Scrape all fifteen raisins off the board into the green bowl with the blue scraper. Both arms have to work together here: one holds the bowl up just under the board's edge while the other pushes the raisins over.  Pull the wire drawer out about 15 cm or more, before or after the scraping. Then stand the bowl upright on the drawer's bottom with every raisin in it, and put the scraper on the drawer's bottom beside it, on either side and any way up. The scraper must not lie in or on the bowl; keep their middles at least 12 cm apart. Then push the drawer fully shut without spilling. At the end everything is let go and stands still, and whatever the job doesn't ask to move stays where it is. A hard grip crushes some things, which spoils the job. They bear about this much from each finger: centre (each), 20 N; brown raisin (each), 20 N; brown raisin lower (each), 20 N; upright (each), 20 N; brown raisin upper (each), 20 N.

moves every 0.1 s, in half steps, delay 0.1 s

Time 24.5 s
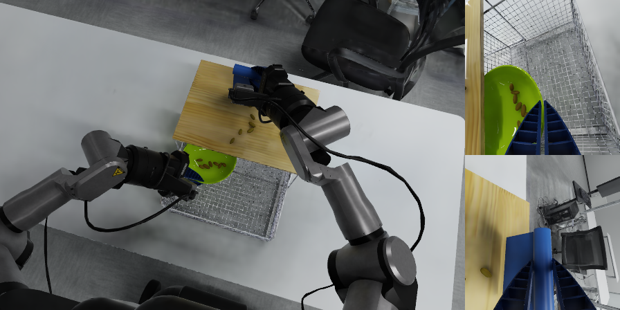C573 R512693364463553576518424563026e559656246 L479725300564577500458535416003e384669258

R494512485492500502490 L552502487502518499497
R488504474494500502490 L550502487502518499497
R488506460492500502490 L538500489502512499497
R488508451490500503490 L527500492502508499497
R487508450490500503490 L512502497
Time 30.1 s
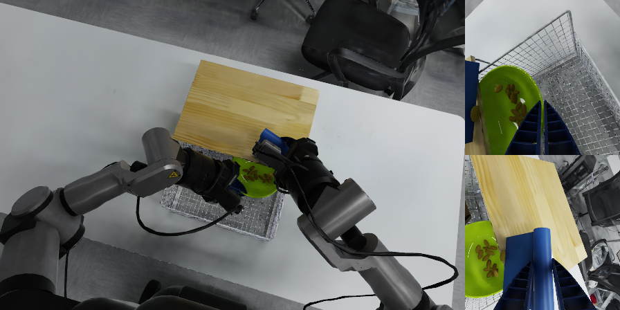C573 R527697316479570569551448568026e580664219 L507725292563577488442536427003e406674269

R482474466498496501490e520472503
R496448480496494501490e536444515
R554450507494480502490
R595470520489466505490
R628480531487474506490
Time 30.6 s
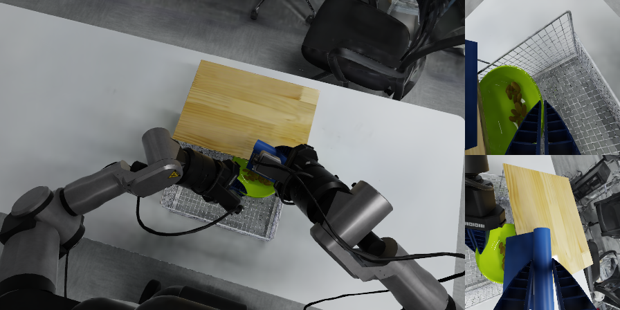C573 R527690309467573560541454579026e586656218 L507725292563577488442536427003e406674269

R617482528485474506490
R583484521489482505490
R555488517495492504490
R523494508
R508498506
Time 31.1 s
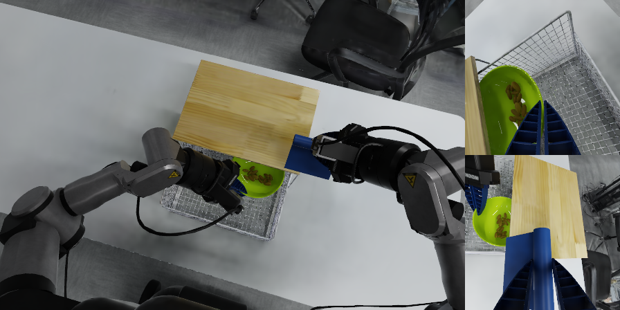C573 R547687313454576545526463589026e591646219 L507725292563577488442536427003e406674269

hold
Re504492499
Re503490497
R506500500
hold
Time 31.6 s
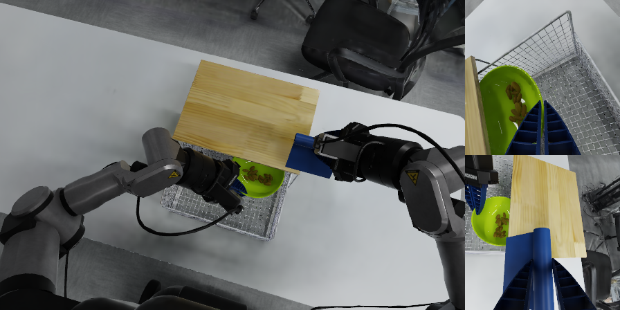C573 R548687314453576545526463589026e591645219 L507725292563577488442536427003e406674269

hold
hold
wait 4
L498512499500502500497
L497524497
L494548493500504500497
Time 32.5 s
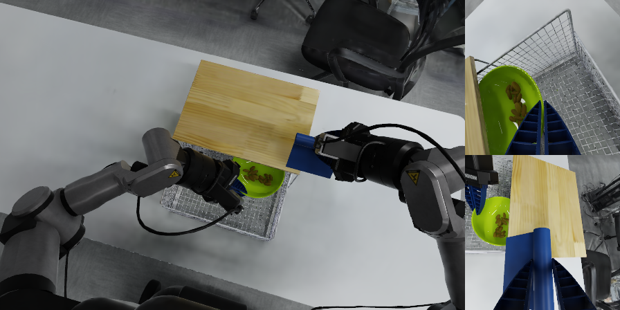C573 R548687314454576545526463589026e591644219 L507727292563576488442537427003e406675268

L492566494502508499497
Re506486498 L492576494
Re506484498 L494574495499502502497
L497564497
L498554499
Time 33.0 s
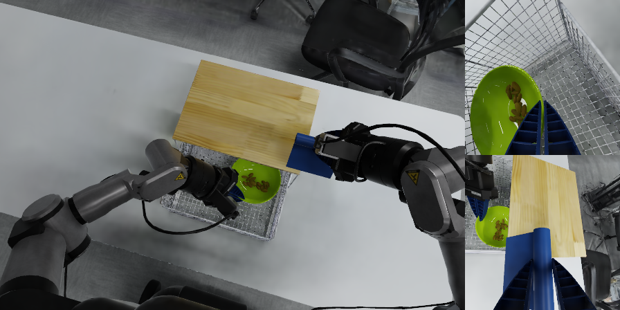C573 R548687314454576545526463589026e592643219 L506743292563577486439537430003e409679265

L498536499
L497522497
L499508498499502498515
L499504498500502500515
L498502501500500500511
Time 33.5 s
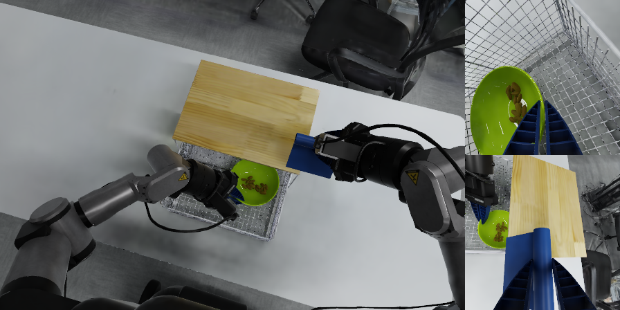C573 R548687314454576545526463589026e592643218 L506750291563576485438537431011e411681263

hold
hold
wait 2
R484502496498502501490 L490486501
R469504494 L482470503
R432508489496504501490 L462442505498494501500
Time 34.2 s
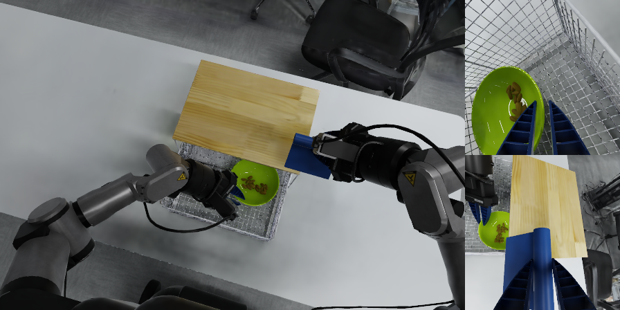C573 R546687314454576545527464589026e592643219 L505748291563576485438537431017e408680263

R402514485495506504490 L449422503496488499500
R379514479495502504490 L438426489489474497500e420490463
R377516478494504502490 L434436474482458497500e413496438
R372514477494504502490 L436454458480452495500
R372516477494504502490 L444462452482454495500
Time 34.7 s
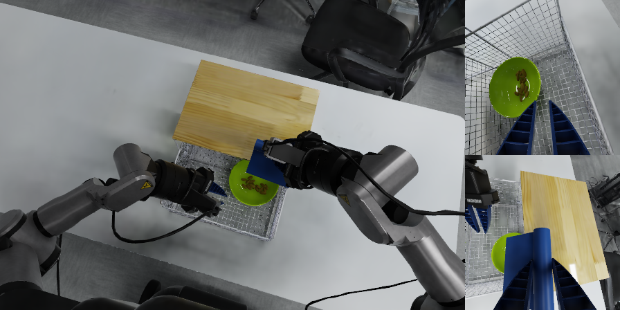C573 R521691310456578545535469588026e587647225 L492730288567574493459530414017e392677255

R372514477495504504490 L455482438480454495492
R372514477495504504490 L465496429482454495492
R377522478492506502490 L469508424480454495492
R377528478491506505490 L474512426480454495500
R405564482484510509490e440526530 L487542450480456495493
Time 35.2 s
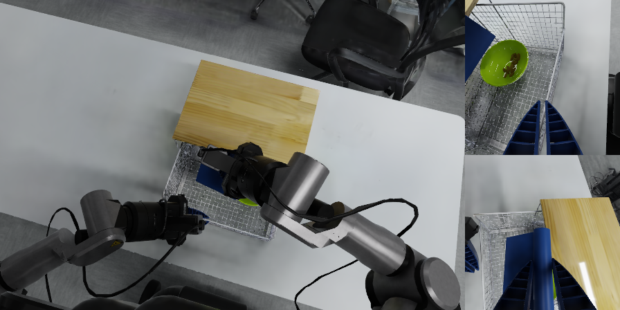C573 R490696305457579543543476587026e572654238 L481728273569571512502514401005e379678230

R436596488479514513490e455536509 L500570471479456494500
R476616497476516511490 L504566484484468494500e543526421
R491622496475516514490 L505550488489480497500e535518450
R502618499478512511490 L502524499496490499500
R501610498480506510490 L501506498
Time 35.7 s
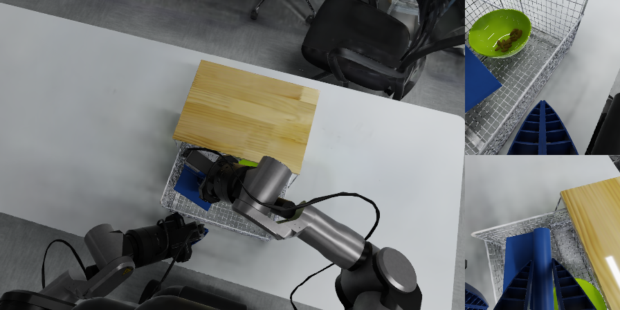C573 R478720304452581534555497584026e562664239 L481741268567571523531501405000e385683209

R504600499484504509490
R506596500485504506490e466538483
R502582499489502505490e465532487
R498566501490502507490
R502544499493502504490
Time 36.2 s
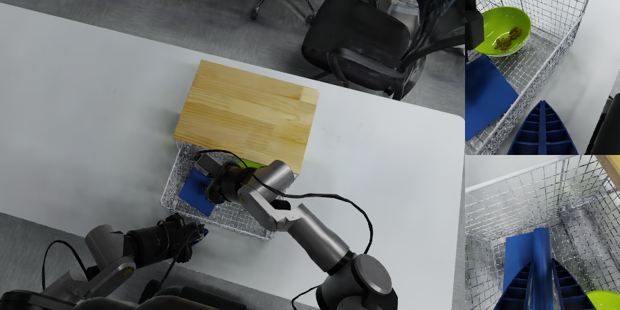C573 R479744305447581525555510583026e555671236 L481742268567571523532501405000e386684208

R502526499494504502490
R498510499497502503519
R498504499501500502519
R498502499500500500515
hold
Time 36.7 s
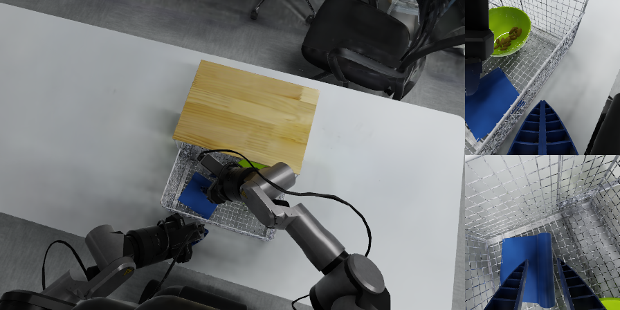C573 R479748305446581524556513582043e553673236 L481742268567571522532500405000e386684208

hold
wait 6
R502484499
R504468499
R510436499
R514412498
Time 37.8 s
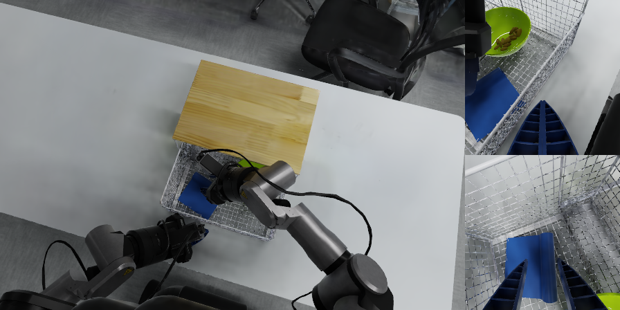C573 R479744303446581523556514581044e555671236 L481741268567571522531500405000e386684208

R528398488
R543396475
R561402467 L504500513500496500500
R570406463 L508500527498492499500
R589426461502500499514e573470451 L512502547497488497500
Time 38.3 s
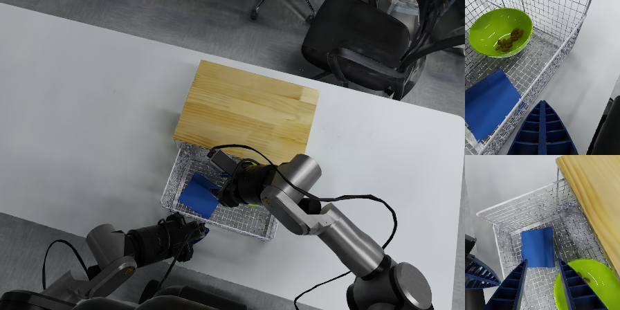C573 R490719297446581523556514582044e570663232 L482741269567571523533500406000e387685209

R602444464502500499514 L516502560497484497500
R613460465500502500521 L519502572497480497500
R617470466500502500515 L522500581499478496500
R619474465500502500522 L523498585499478496500
R619474465500502500516 L522498583499478496500
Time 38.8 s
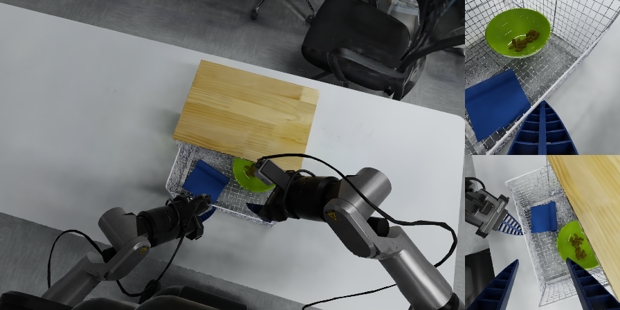C573 R516707287446581523555514582073e587654217 L487742286565569532548495412000e397691215

R616474468499502498520 L520498584499478496500
R612476469499502498513e538444437 L520500584499478496500
R579484479500502500511e526454455 L522500583497478497500
R555492488499504498506 L522498581496478495500
R523496493 L519498572499482496500e524500553
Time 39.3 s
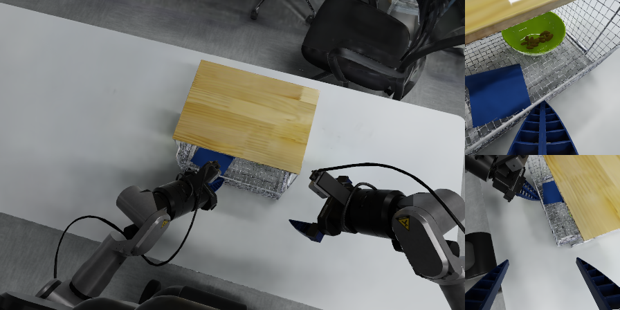C573 R541701280446581523555514582100e597643203 L492742307560568543564491424000e411696224

R510498497 L516498560499484498500e511496553
L510498541500492500500
L506500527500494500500
Re504486499 L502500514
Re504486499 L502500506e491496511
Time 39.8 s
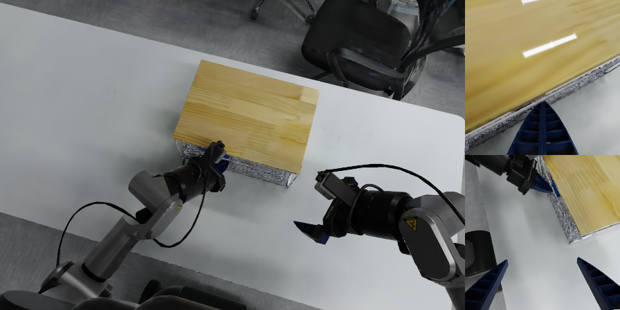C573 R543701280446581523556514582101e597642201 L495741318556567548572489431000e415695233

Le488496510
hold
hold
hold
hold
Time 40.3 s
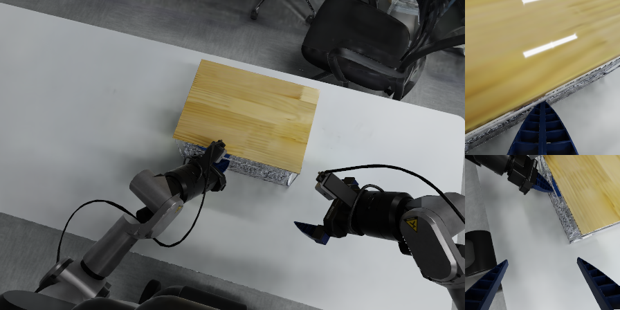C573 R543701280446581523556514582101e598641201 L496741318556567548572489431000e414695234

hold
hold
hold
L488496489
L481492477
L452482451500500500524
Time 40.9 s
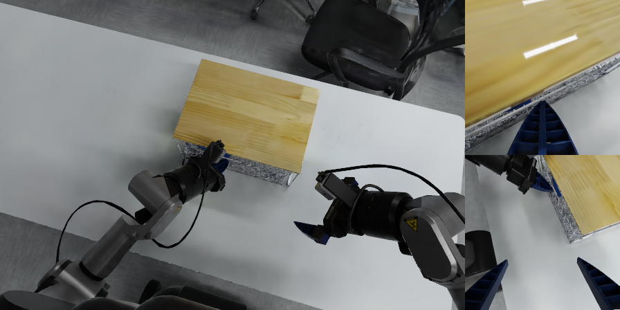C573 R543701280446581523556514582101e598640201 L495740317556567549572489432000e412695233

L431472435500502500524e422486446
L414466440498500501540e410476449
L411462451498500501540
L433470470498500501540
L456484479499500502540
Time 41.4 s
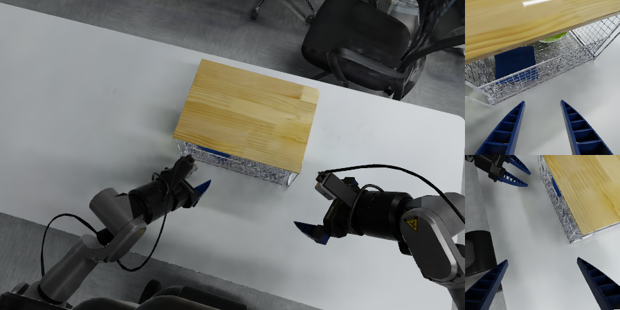C573 R543701280446581523556514582101e598640201 L477732305557566549572489431058e395691222

L481492487500500500536
L493500492498500501521
L499502496498502501507
hold
hold
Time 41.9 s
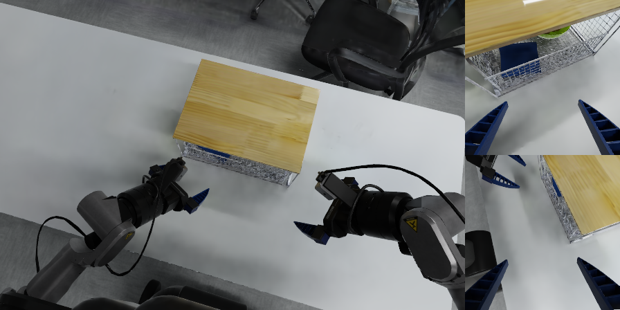C573 R543701280446581523556514582101e598640201 L473730303556567548572489431101e391688220

hold
hold
hold
hold
hold
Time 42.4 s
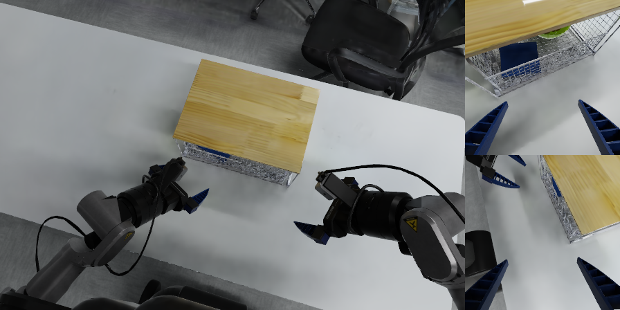C573 R543701280446581523556514582101e598640201 L473730303557567548572489431101e391688220

hold
hold
hold
hold
hold
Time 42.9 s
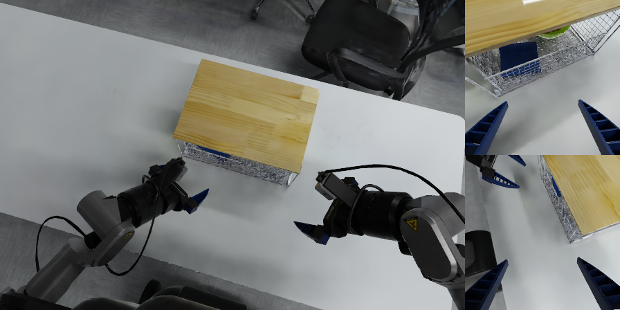C573 R543701280446581523556514582101e598640201 L473730303557567548572489431101e391688220

hold
hold
